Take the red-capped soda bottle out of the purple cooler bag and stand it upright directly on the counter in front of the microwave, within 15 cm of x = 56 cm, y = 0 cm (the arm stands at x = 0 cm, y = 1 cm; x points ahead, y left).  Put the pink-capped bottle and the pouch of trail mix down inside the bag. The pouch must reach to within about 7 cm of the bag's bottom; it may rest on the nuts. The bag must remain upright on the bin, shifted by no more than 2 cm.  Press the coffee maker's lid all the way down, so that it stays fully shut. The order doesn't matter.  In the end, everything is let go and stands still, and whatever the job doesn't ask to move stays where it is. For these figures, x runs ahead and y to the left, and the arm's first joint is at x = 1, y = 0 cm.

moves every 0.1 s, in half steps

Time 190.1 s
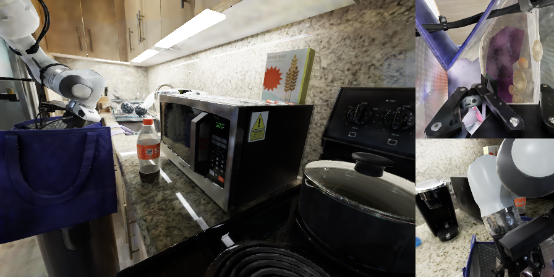C516 R351570414457589483461499592060e380450323

R506536514514496488490
R503542514514496488490
R503548517515496487490
R505536518513496490490
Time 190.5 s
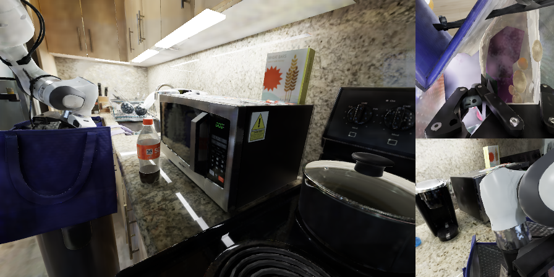C516 R351581413463592488461497592060e378450324

R503538520511496491490
R502538521510498493490
R500536525510498493490
R499524527507498496490
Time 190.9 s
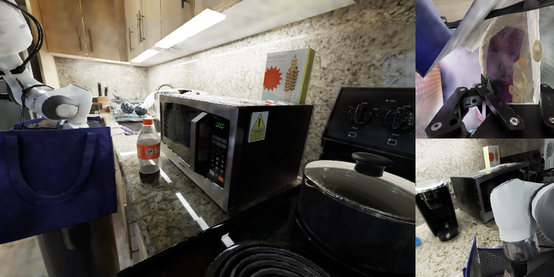C516 R351589411467594492462494592060e378451325

R499518530506496497490
R500514531
R500514531
R500512531503498497490
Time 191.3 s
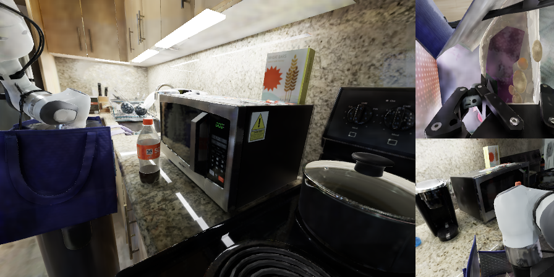C516 R351592411468594493462494592060e378452327

R500512531
R500510531
R501510534
R501512534
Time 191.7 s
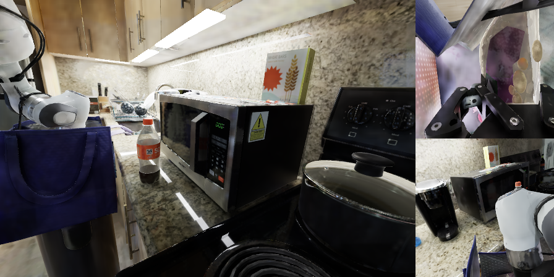C516 R351594410469595493462494592060e378453328

R501512534
R501510534
R502510533
R502510533
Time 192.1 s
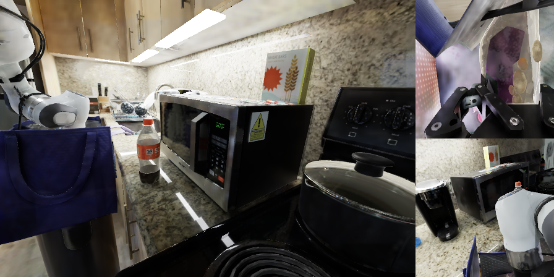C516 R351594411469595493461494592060e378453328

R502508533
R502508533
R500508531
R500506531
R500506531501498501515
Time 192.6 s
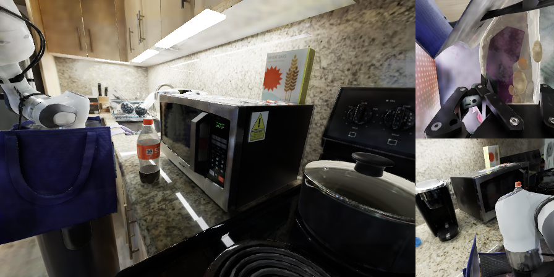C516 R351595411469595493461494592060e378453328

R500506531501498501515
R500506531501498501515
R500504531501498501508
R500500531
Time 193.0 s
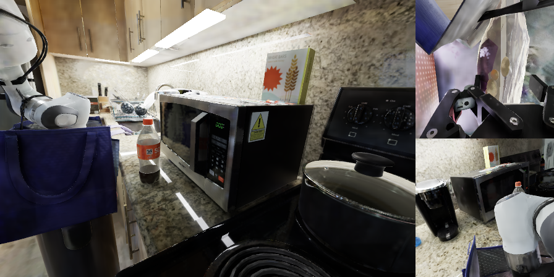C516 R351596411469595493461494592075e378454329

R500496525
R499494518
R499494510
R500494503
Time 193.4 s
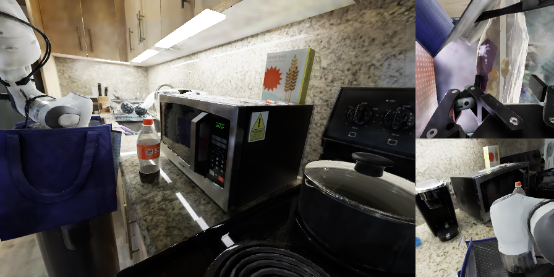C516 R351596415469595494461493592075e378456331

R501494499
R501494496
R501470496
R501446496499498501500
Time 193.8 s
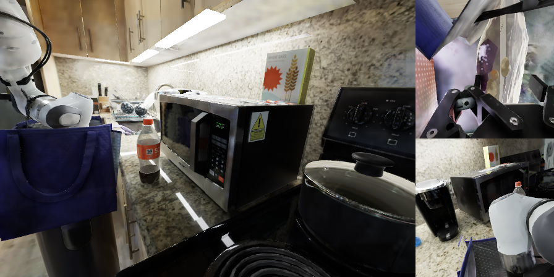C516 R351596415468595493461493592075e378455330

R504406501494498506500
R507374504492496511500
R507354501489496517500
R508346500488496521500
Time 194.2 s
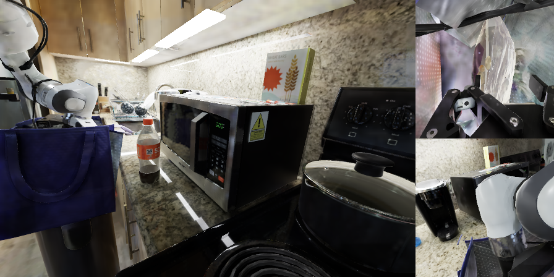C516 R351583417466593489459496591075e378452327

R507346498486494523500
R504350496485494524500
R499354496485494524500
R494356497486494526500
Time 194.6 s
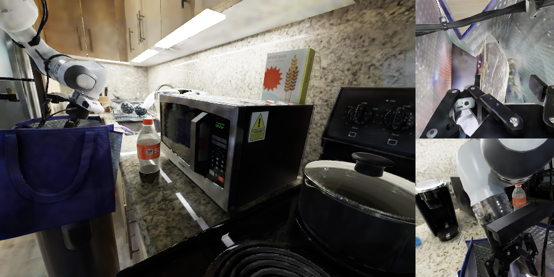C516 R353559418457588479457500590075e379449323

R493358496486496526500
R491358497486496526500
R490356496489498520512
R489356497493500516512
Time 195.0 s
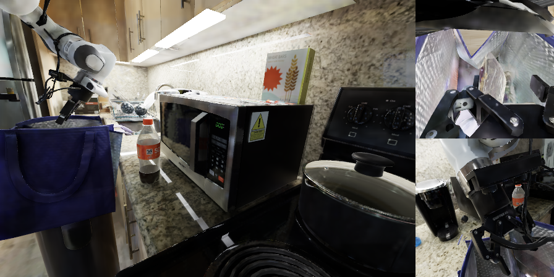C516 R353538419450582473454501589082e380449322

R487358496496502510510
R487356493497504506500
R489396492499504504500
R490434490499504504500
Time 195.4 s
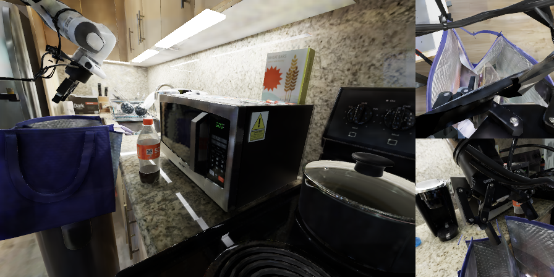C516 R352520419449581472453501588088e379448321

R491470489497504506500
R491490489496504504500
R493494490497504506500
R493494490497504506500
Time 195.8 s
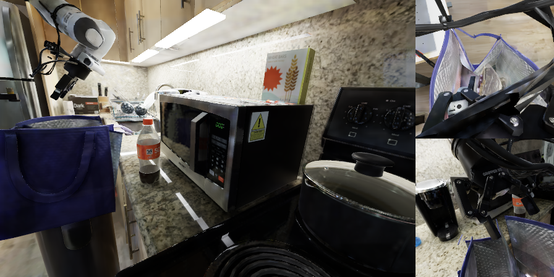C516 R352518419448581472453501588088e379447320

R494496492497504506500
R497498492
R497502494
R497502494
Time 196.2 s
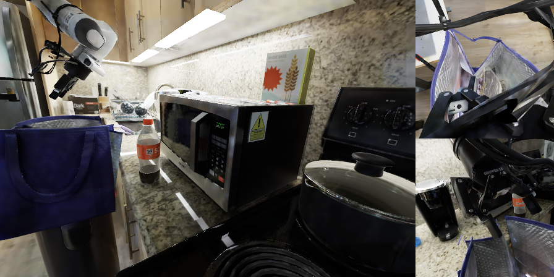C516 R352518418446579472455501589088e379447320

R497500497
hold
hold
hold
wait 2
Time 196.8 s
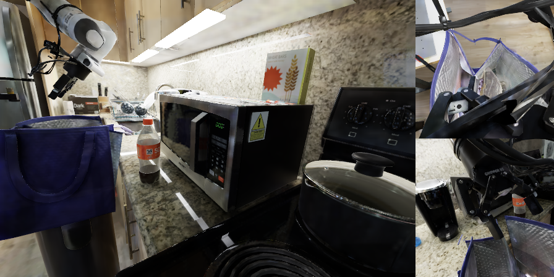C516 R351518418446579471454501589088e379447320

hold
hold
hold
hold
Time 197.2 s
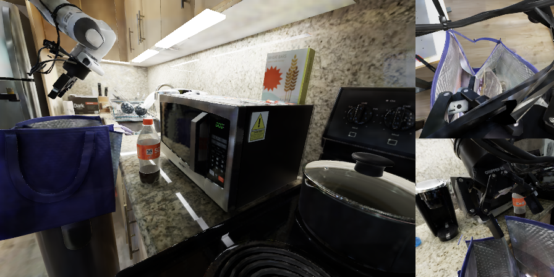C516 R351517418446579472454501589088e379447320

hold
hold
hold
hold
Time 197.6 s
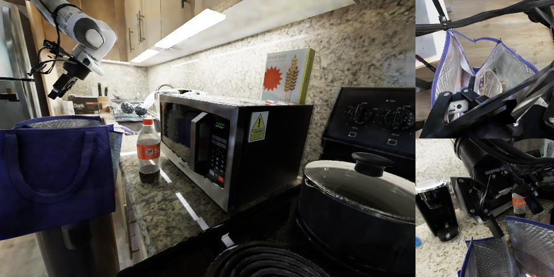C516 R351518418446579472455501589088e379447320

hold
hold
hold
hold
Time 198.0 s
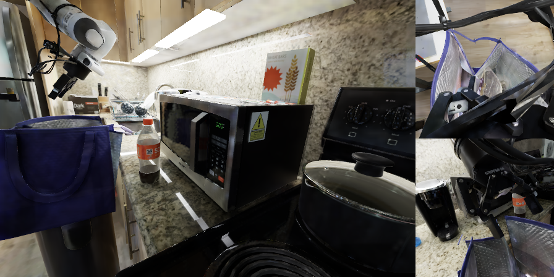C516 R351518418446579472455501589088e379447320

done
